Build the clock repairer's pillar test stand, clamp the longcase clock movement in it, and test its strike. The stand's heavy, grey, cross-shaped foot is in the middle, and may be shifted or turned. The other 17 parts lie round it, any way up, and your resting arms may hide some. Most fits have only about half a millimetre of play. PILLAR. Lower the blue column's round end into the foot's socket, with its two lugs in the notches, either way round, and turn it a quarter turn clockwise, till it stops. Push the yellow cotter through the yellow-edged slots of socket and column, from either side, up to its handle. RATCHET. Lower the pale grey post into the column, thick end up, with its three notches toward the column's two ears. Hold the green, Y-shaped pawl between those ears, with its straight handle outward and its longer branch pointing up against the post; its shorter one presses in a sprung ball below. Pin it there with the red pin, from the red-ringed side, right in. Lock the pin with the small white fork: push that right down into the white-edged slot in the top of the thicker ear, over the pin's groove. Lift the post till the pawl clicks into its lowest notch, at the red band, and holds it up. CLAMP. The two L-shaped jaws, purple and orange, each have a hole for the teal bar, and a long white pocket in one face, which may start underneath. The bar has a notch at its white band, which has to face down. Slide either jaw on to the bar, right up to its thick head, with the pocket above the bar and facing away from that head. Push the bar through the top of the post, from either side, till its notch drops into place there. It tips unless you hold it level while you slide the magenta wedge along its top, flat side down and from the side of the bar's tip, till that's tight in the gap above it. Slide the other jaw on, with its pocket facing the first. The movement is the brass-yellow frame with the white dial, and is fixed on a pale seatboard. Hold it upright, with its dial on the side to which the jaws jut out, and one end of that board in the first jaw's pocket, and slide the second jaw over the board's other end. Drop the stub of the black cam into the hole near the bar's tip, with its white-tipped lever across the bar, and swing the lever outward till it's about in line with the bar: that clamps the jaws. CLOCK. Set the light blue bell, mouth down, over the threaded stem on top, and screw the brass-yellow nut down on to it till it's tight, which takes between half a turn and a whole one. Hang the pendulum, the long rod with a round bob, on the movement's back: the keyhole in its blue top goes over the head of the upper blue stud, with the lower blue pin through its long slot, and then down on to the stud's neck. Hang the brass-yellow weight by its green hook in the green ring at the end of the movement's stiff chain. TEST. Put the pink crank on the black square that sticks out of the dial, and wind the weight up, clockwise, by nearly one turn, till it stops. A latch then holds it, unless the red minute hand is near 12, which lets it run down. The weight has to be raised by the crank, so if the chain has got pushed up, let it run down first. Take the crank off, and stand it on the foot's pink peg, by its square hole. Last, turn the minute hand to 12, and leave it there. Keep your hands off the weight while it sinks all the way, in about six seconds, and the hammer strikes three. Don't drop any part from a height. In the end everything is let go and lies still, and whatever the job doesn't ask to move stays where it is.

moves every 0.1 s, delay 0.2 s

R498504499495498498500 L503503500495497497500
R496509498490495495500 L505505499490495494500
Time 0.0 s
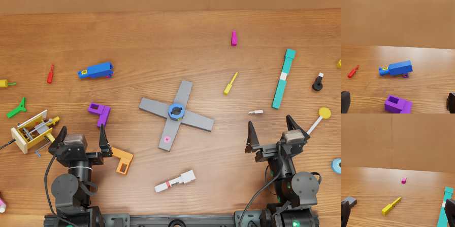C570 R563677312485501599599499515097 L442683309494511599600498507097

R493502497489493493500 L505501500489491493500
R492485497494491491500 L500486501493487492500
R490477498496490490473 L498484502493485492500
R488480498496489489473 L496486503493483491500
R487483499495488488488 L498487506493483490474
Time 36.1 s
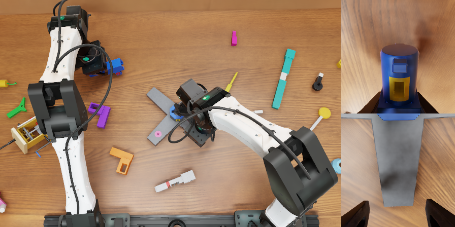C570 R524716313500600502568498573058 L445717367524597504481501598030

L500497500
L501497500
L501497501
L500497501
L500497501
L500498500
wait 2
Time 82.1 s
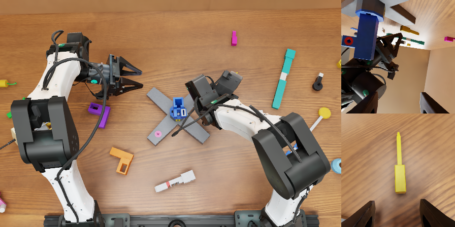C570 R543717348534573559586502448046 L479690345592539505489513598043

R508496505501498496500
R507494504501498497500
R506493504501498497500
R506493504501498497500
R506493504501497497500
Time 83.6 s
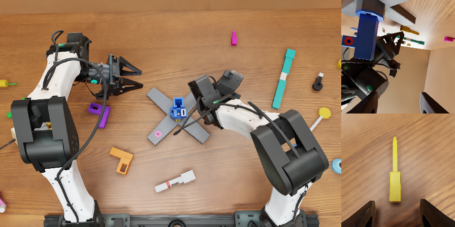C570 R545719349537571560586498450046 L479690345592539505489513598043

hold
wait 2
R502505507
R504510511
R505512512
R504518510498499500500
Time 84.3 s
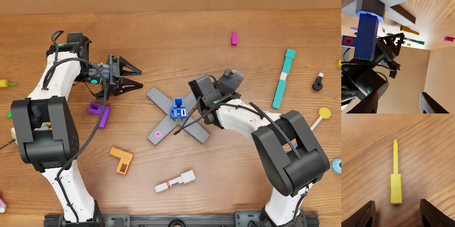C570 R546718350536570561586500449046 L479690345592539505489513598043

R502521509497498500500
R501522508496498500500
R500521506496498500500
R498518506496498500500
R497517506497497500500
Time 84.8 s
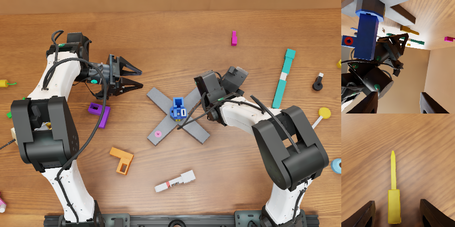C570 R549720354537569562585502447046 L479690345592539505489513598043

R498517507497497500500
R499519507496498500500
R499519505496498500500
R497516505497498500500
R496513503497498500500
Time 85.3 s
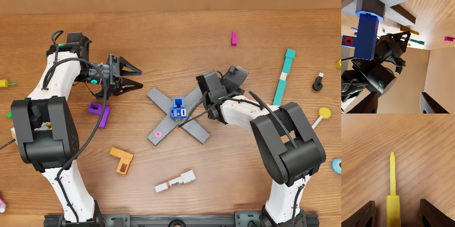C570 R550722356537569562585501448046 L479690345592539505489513598043

R496513503497498500500
R496513503497498500500
R496513502497498500500
R497511501497498500500
R498505501
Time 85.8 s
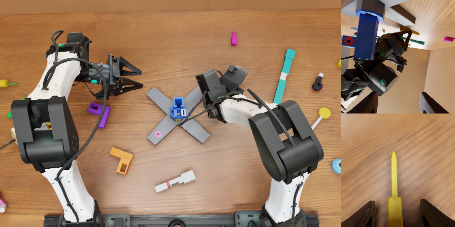C570 R550724356537570562585501448046 L479690345592539505489513598043

R498502502
hold
hold
hold
hold
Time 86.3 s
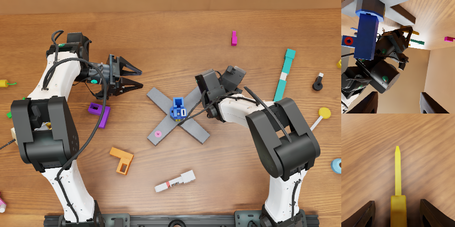C570 R549726357536571561586500450046 L479690345592539505489513598043

hold
R500500500500500500460
R500500500500500500460
R500499500500500500478
R500500500500500500488
R500500500500500500488
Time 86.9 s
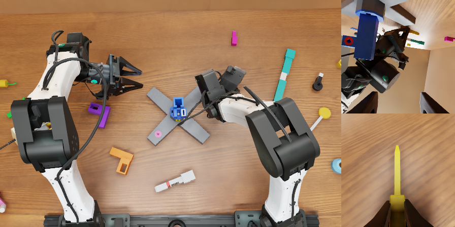C570 R549726357536571561586500450013 L479690345592539505489513598043

R500500500500500500488
R501493500
R501486500
R501481500
R500475501
R499475502
R498477504504500501490
R498481503503500501490
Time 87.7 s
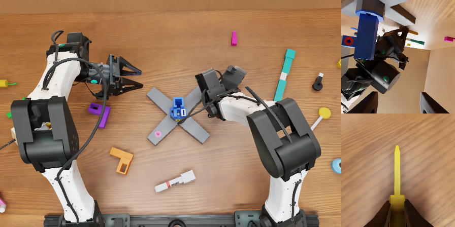C570 R550725356537572558586497449013 L479690345592539505489513598043

R499484501
R499484502503500501490
R499484502503500501490
R499486501
R500492500
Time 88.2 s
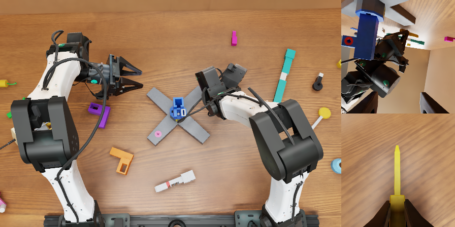C570 R549722357536572559586498449014 L479690345592539505489513598043

R500497500
hold
hold
R493490491502498501490 L500504498
R486480482504496502490 L501508496499501500500
R482473474506495503490 L502512494
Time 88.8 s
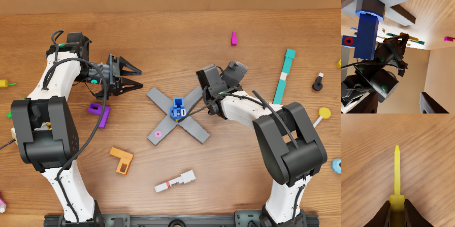C570 R549719357536571561586500449014 L479690345592539505489513598043

R485485475503495502490 L501511494
R486494471501495501490 L502513494498501500500
R486498465500495501490 L502514493
R481494459501493502490 L503517492498502500500
R486496470502496502490 L503514493
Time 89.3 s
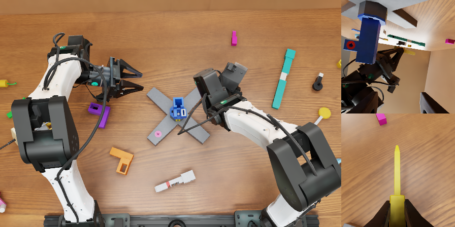C570 R543708351528567569589508456014 L479692344592539505489514598043

R487500470501495501490 L502510496
R486505464500494500490 L502510496
R482504457500492501490 L502510496
R488504469500495501490 L502510496
R488509470500495500490 L502510496
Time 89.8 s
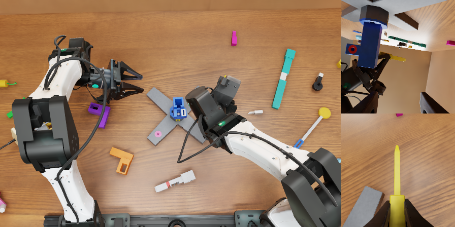C570 R534702339518565574593513466014 L479693343592539504489514598043

R485515466498493499490 L501508497
R480517458498490499490 L500507498
R488514470498494499490 L500505499
R488518472497494498490 L500502500
R486522470497493496490
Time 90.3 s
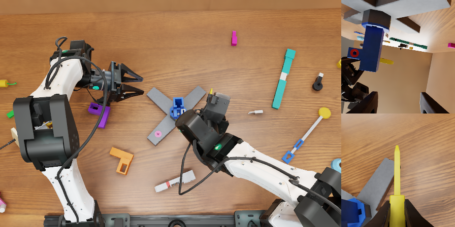C570 R525701327506564577596516479014 L479695342592539503490515598043

R482526464496491495490
R481530465495491494490
R482534466495492492490
R492532475495495492490
R493533477495496491490
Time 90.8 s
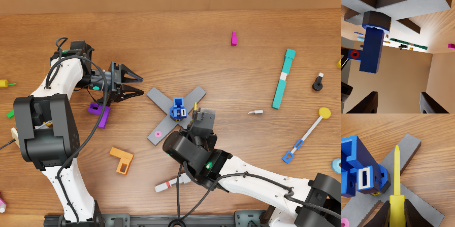C570 R515704316497565576599515492014 L479696342592539503490515598043

R492532479496496491490
R492530481496495491490
R492526485497496493490
R492522488498497494490
R491522489498497494490
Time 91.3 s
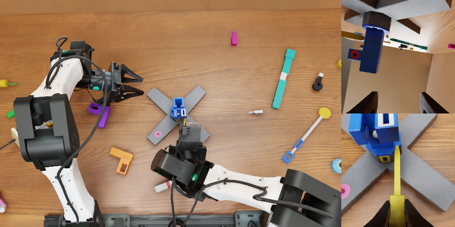C570 R510713308496569572600506500014 L479696342592539503490515598043

R491518491499498495490
R494514494500499496490
R497512498500500497490
R500510503
R500509506
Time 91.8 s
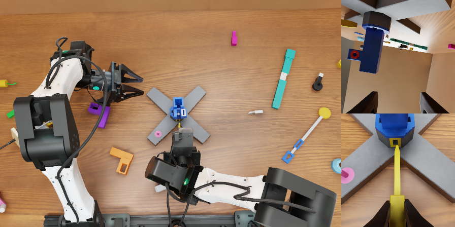C570 R507717305496570571600502504014 L479696342592539503490515598043

R499509507
R500509509
R501510507
R501511504499500497490
R501511501
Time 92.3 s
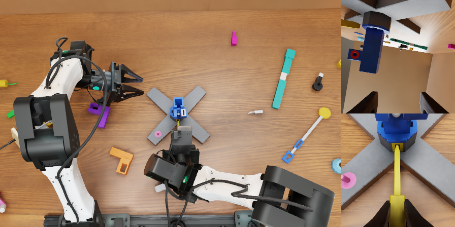C570 R506717307496570572600502503014 L479696342592539503490515598043

R501511500
R501511501
R501511501
R501508500
R500504500
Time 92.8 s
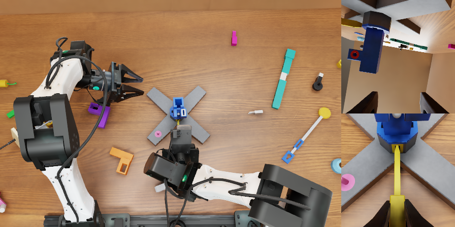C570 R506718307497570571600501504014 L479696342592539503490515598043

R499502500
hold
hold
hold
hold
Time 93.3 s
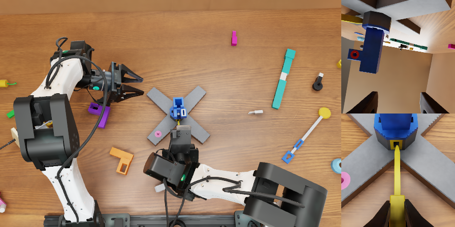C570 R506720307498570571600500504014 L479696342592539503490515598043

R500500501
R500499502501500501490
R500499504
R502500504
R503501503
R502501504
R502501503
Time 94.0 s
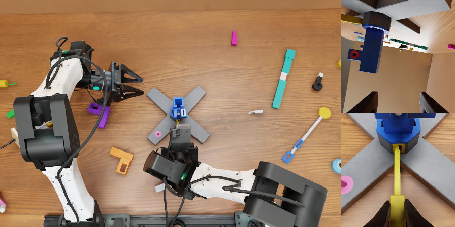C570 R505719309496570571600502504014 L479696342592539503490515598043

R502500501
hold
hold
R501500506
R500501512
R500501516
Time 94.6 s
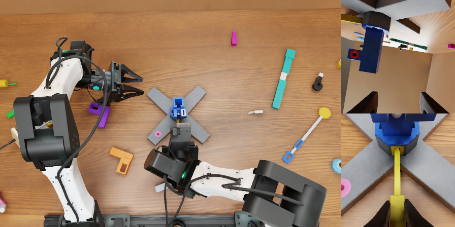C570 R506720309497570571600501504014 L479696342592539503490515598043

R500500518
R500500517
R500500517
R500500516
R500500514
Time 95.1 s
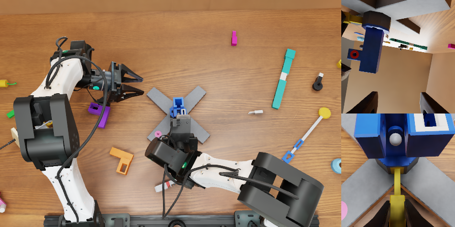C570 R506720316497570571600502503014 L479696342592539503490515598043

R500500512
R500500507
R500500507
R500500507
R500500509
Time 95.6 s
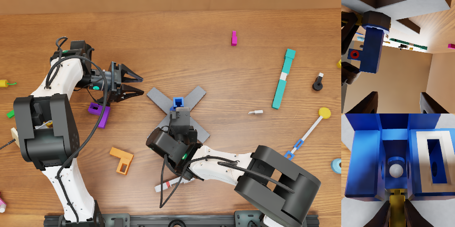C570 R505720321497570571600501504014 L479696342592539503490515598043

R500500509
R500500508
R500500508
R500500508
R500500508
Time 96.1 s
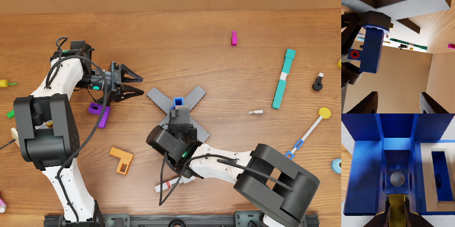C570 R505720322497570571600500505014 L479696342592539503490515598043

R500500508
R500500508
R500500508
R500500508
R500500508
R500500508
R500500508
R500500508
R500500508
R500500508
R500499504
R500499500
R500499500500501501514
R500499501500501501512
R500499501500501501509 L504497488503505503518
L509494477507510506518
L513493468512516509508
L516490463517520510500
R500497496 L515489461519521510500
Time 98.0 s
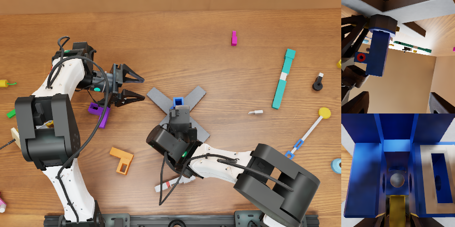C570 R505720322497570571600500504025 L481696339591542498495515599060

R500494491500500500500 L513492461519522510500
R501484482 L511494461519522510500
R501472475500499501500 L510496462518523510500
R506459479496499506500 L509497464517522509500
R514455487492500510500 L507498466516521508500
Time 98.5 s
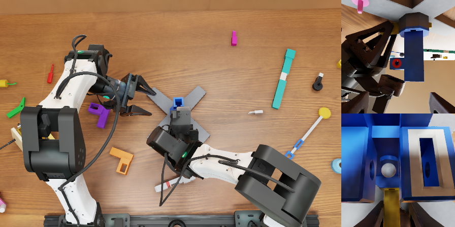C570 R507720321499572570600498503025 L487694327584553485517500598060

R513462493491500511500 L504499471513517506500
R514466499489499512500 L503498473512516505500
R516467500487497512500 L503498473512516505500
R516467500487496511500 L503498473511516505500
R514464502487494512500 L503498474511516505500
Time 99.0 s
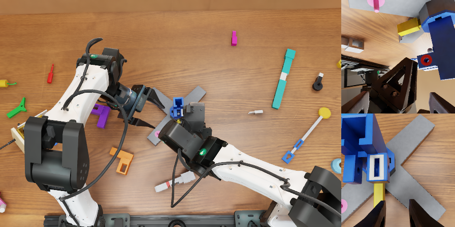C570 R515705316495579560600505501025 L491693316573563475543486589060

R514466503487493512500 L502499475510517505500
R517466504487492512500 L502499474510517504500
R516465505487491513500 L501499474511517504500
R515464506487491514500 L501499475511517504500
R513465507488491514500 L501499476511517504500
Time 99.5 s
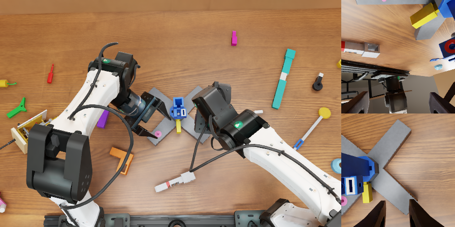C570 R527693320487589544599516496025 L494694309564570468561480577060

R513468507487490514500 L501501475511519504500
R513472508485490514500 L500501474511520504500
R508478506487490513500 L499501477509517504500
R504478506488490514500 L499501477510519504500
R505478503487491515500 L499502475511521504500
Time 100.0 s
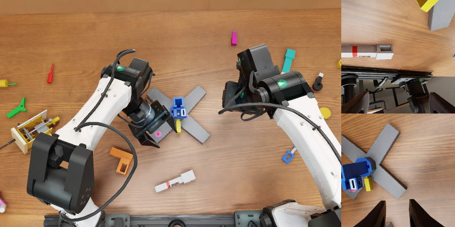C570 R539680326475593526596528491025 L497694301553576464577475559060

R500484503492493512500 L500503473512524504500
R494491502498493509500 L499503474513525504500
R489495496499494506500 L498504476513526504500
R492497495499495505500 L498505477512526504500
R494499495498497504500 L498505479512526504500
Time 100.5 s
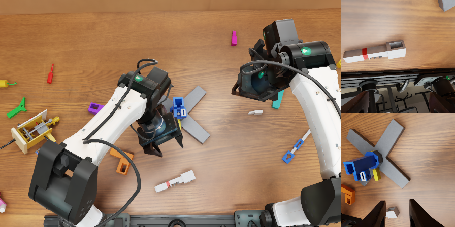C570 R543674329464592513592538492025 L501695294540583461590472533060

R494499496499497503500 L497505481512526504500
R496500497499498502500 L497506483512527504500
R497500498 L497506484512527503500
R498500498 L497506486511527503500
L498507488511527503500
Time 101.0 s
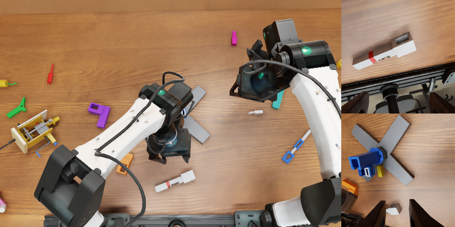C570 R541673328460591512591540494025 L504698287523589462597474498060

L498507490511527503500
L499508492511528503500
L500509495510528504500
L501511496510528504500
L503511499510528504500
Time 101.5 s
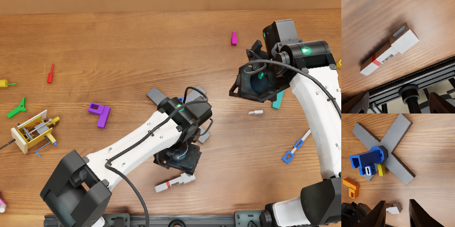C570 R541673327460591511591541494025 L506700281508594467591479464060

L503509500510528503500
L505509503510528503500
L506509504510528503500
L507510505509529503500
L507510506509529503500
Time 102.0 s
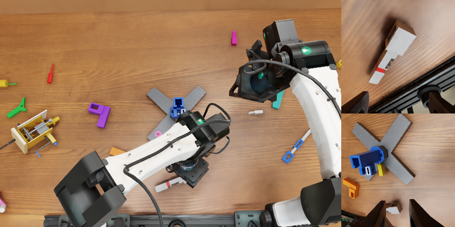C570 R541673327460591511591541494025 L508704278493596474574488434060

L508511508509529503500
L508511509509528503500
L506508509507521502500
L502508508505515502500
L500507508504510501500
